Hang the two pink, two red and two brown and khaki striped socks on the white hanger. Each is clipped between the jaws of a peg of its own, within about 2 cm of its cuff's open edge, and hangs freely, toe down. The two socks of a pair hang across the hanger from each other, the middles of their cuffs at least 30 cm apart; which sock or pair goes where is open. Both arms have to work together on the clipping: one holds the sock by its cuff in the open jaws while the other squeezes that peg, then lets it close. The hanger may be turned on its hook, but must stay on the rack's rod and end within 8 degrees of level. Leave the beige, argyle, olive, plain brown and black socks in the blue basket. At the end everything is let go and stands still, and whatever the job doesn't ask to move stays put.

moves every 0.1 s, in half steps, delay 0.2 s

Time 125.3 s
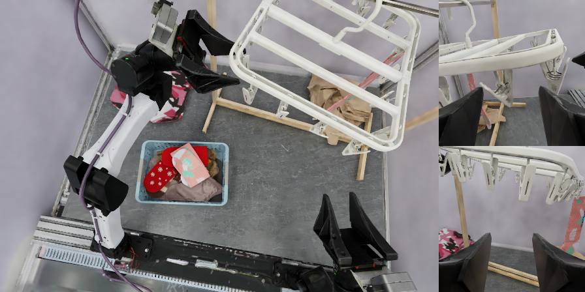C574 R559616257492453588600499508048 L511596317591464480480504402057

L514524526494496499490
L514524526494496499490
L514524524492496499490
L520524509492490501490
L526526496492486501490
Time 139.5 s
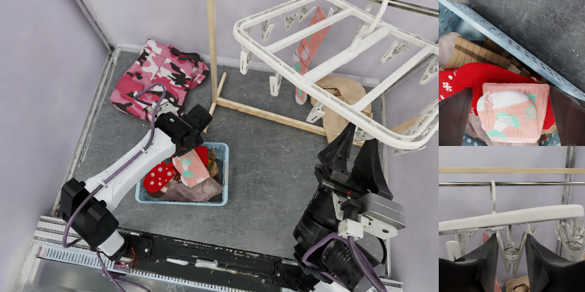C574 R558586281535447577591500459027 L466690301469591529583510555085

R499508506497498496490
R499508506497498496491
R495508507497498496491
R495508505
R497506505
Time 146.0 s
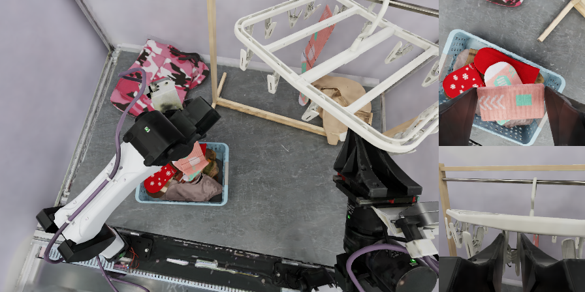C574 R557587282495448585600499505017 L472648302478577560594499535074

L522310497572584505490
L569358487570594495490
L612402476568604485490
L661452466561612474490
L688468462559616462490
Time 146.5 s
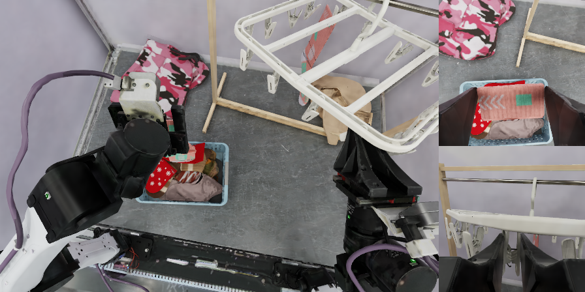C574 R557587282495448585600499505017 L473617296515548587599494486073

L705466453559616452490
L706460445560618444490
L700446433559618438490
L687436425559618436490
L653434433552600443490
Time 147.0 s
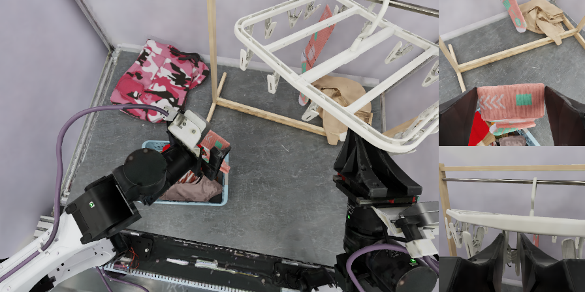C574 R557587282495448585600499505017 L502623289571522567570490429073

L618446439545584452490
L565450451535556464490
L526450461528536471490
L504458475519520481490
L497472484514512488490
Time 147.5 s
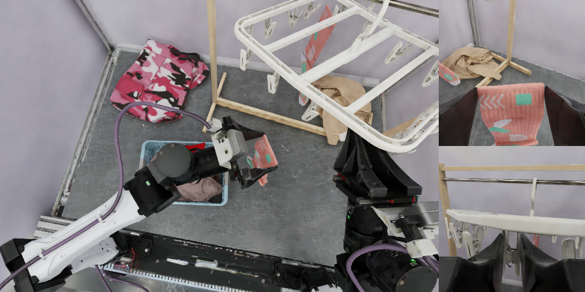C574 R557587282495448585600499505017 L528620281596492526525494403073

L496484490511508492490
L495488493509506494490
L495492497507504495490
L494496499
L494496503
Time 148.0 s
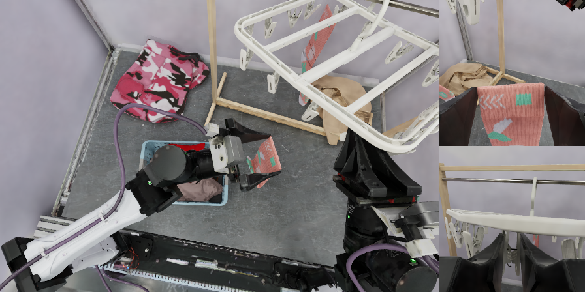C574 R557587282495448585600499505017 L529616278597485518518498402073

L494496503
L496494501
L496496501
L498496498
L498496498
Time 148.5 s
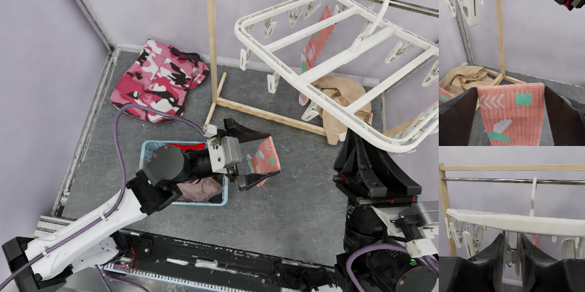C574 R557587282495448585600499505017 L528616279597484517518500402073

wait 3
L500504502
L500504500
L502504500
L500504500
L508536499499500504490
L516568497
L526610496497500507490
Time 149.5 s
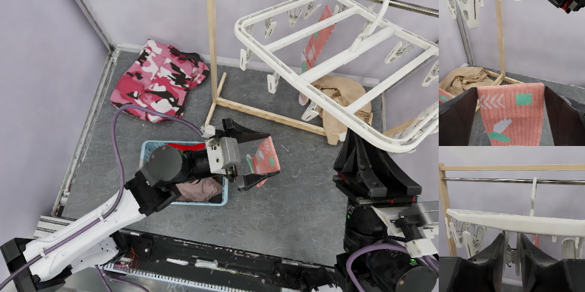C574 R557587282495448585600499505017 L528615278597483517518500402073

L532630497499500506490
L542636495501500504490
L546640495503500504490
L542636495505498503490
L536626496506498501490
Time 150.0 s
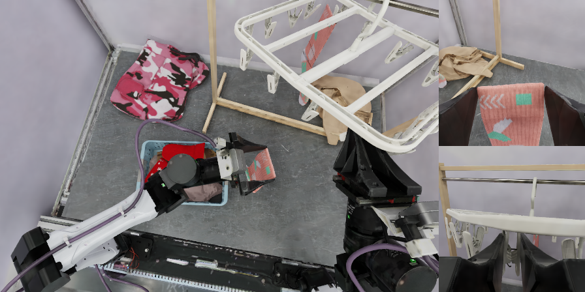C574 R557587282495448585600499505017 L531638277598492517517498401073

L524602498506498501490
L512588498507498503490
L500572498505498507490
L493566495504498512490
L495574495501500518490
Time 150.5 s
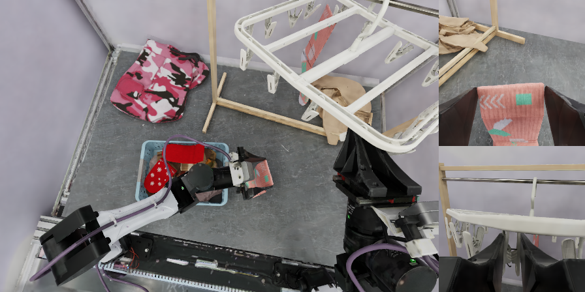C574 R557587282495448585600499505017 L534663277598500517517498402073

L497590496498500525490
L527598502495500533490
L556598507492500538490
L583584511492498540490
L595564513494498535490
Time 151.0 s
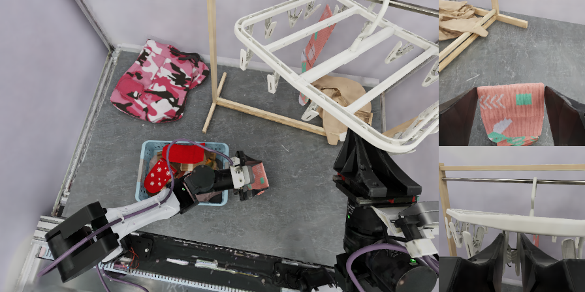C574 R557587282495448585600499505017 L534673277598509517517500402073

L593560513493498533490
L587566514493498533490
L585572515493498533490
L587572512493498532490
L589568510494500527490
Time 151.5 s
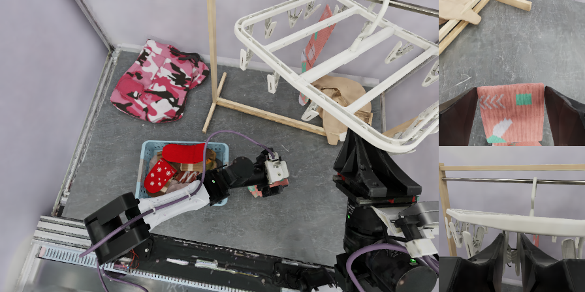C574 R557587282495448585600499505017 L552681280595526517517500402073

L588564508494500525490
L582538507496500515490
L574512504499500504490
L553464500504500485490
L538422498505500467490
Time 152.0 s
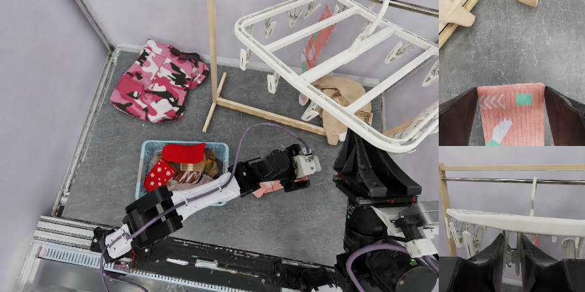C574 R557587282495448585600499505017 L569688284592536516517500402073

L519394495507500454490
L509364492509500444490
L471350486509498442490
L447328482510500438490
L422322480512500437490
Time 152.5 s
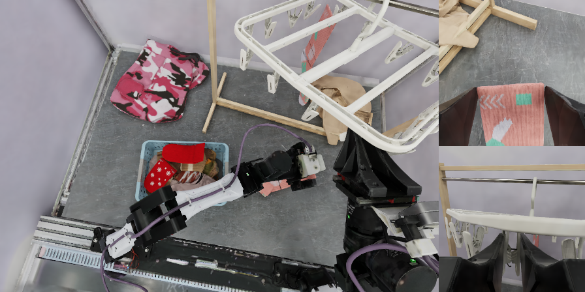C574 R557587282495448585600499505017 L572682284595524518518500402073

L414322481512502437490
L406336485511502440490
L404348485511504444490
L411348488511508444490
L418342491511512444490
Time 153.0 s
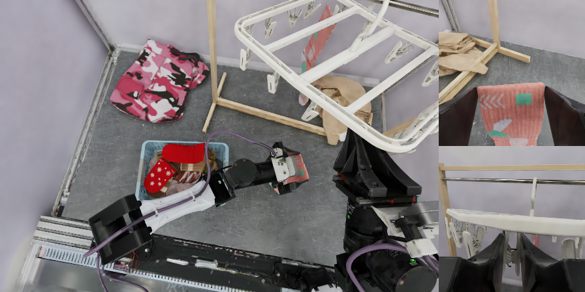C574 R557587282495448585600499505017 L557659281598496520520500402073

L429330501513516443490
L436328508513518443490
L443328509513522445490
L447328509515524445490
L486336502514522451490
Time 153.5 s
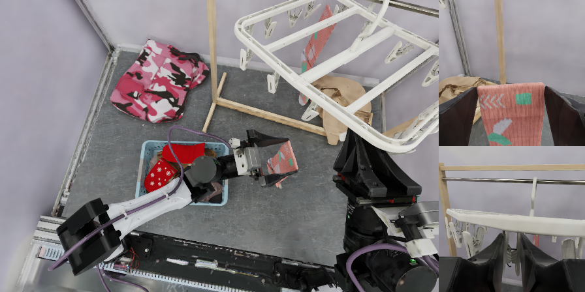C574 R557587282495448585600499505017 L542634283593467515517501401073

L526356498513520457490
L572410494506516475490
L605470497499512492490
L607506495492510503490
L595506499490506504490
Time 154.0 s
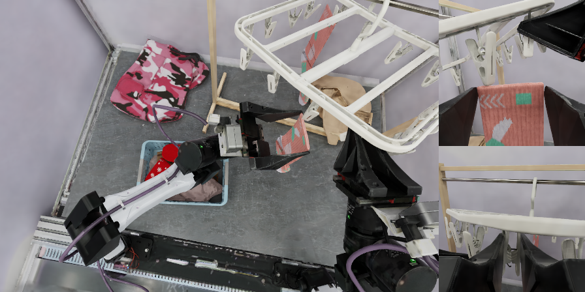C574 R557587282495448585600499505017 L542605286581441502510510401073

L560508507490500504490
L537512514490496504490
L523518515493496505490
L520516511493496505490
L520514509494498503490
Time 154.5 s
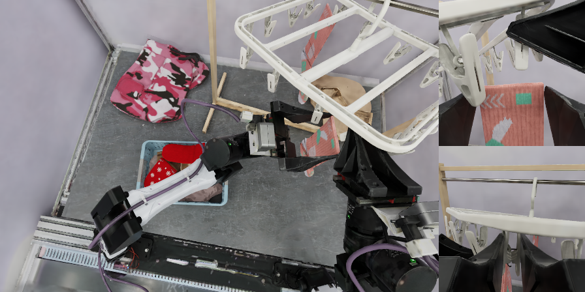C574 R557587282495448585600499505017 L553604284581441499505509400073

L518512509494498503490
L515512508
L513512504
L508508501
hold
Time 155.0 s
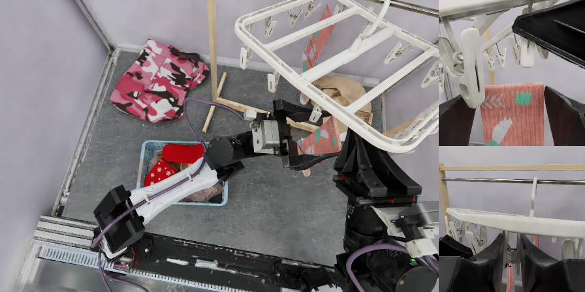C574 R557587282495448585600499505017 L555605286582442501506507400073

L498496498
L498494498
L498496498
L498496498
L498496498
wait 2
L498498498
hold
L489524498
L484552499
L481588497499502508490
L483612497497504517490
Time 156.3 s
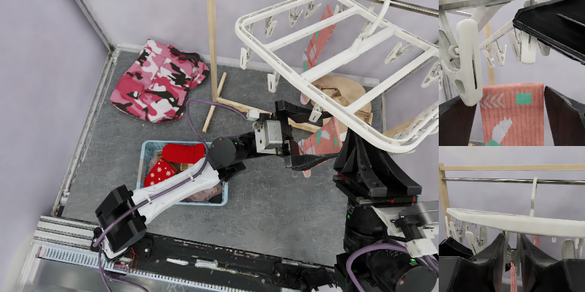C574 R557587282495448585600499505017 L556607286582442502506506400073

L490630489496508535490
L497642482494514552490
L536634482495514559490
L568618483496514561490
L607582485498510549490
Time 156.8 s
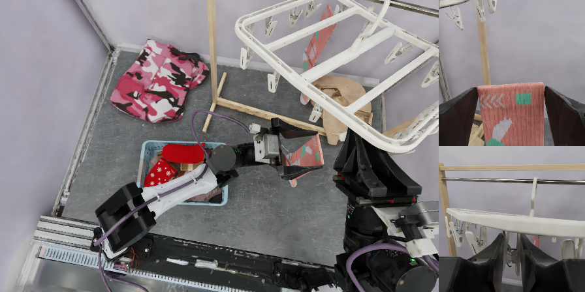C574 R557587282495448585600499505017 L557631284591458501502501400073

L641572485499508543490
L657592481496506541490
L654606487495502543490
L581618501494498535490
L512622510494496525490
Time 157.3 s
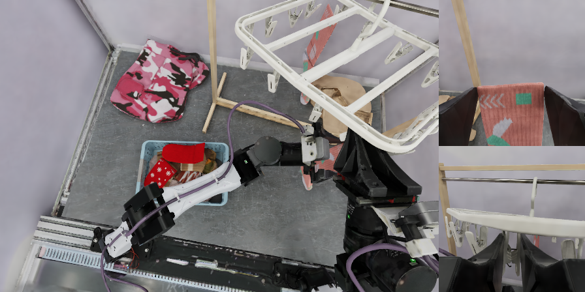C574 R557587282495448585600499505017 L580639281597478495496503400073

L452622514495496517490
L428594516498496502490
L414562522503496493490
L410524521507498483490
L405480515512500476490
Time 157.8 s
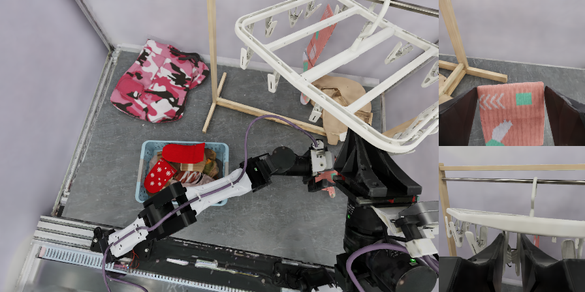C574 R557587282495448585600499505017 L583669279600497496496495400074

L398456508512502472490
L393430501512504474490
L387418500512506476490
L392404499511506478490
L398396498509508478490
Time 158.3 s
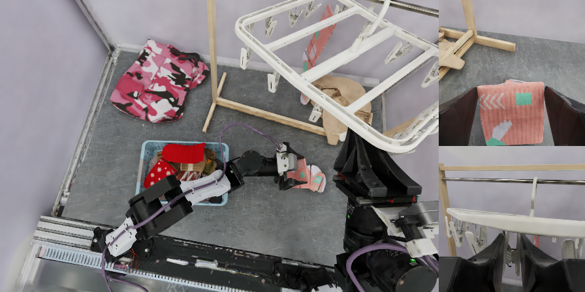C574 R557587282495448585600499505017 L565681282600496500500496400074

L408392495507508481490
L414398492503508483490
L415404489502508488490
L415410489500508490490
L415416489499506492490
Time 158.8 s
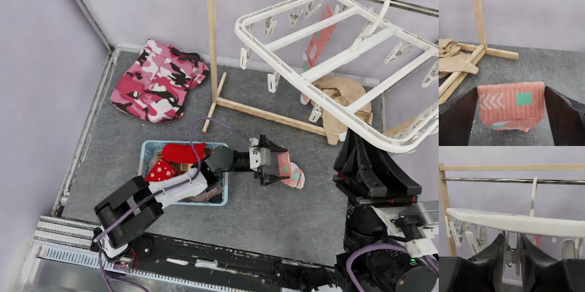C574 R557587282495448585600499505017 L549666284599488500500500400074

L415424489497506494490
L415432489495506497490
L417440489494508499490
L421440488493508497490
L427438487493508495490
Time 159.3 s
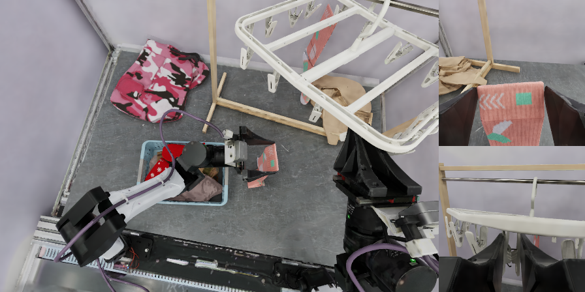C574 R557587282495448585600499505017 L535648285598480500500503400074

L443426485492508487490
L455414485491508481490
L468416487490508477490
L474410490494506475490
L479424493497504478490
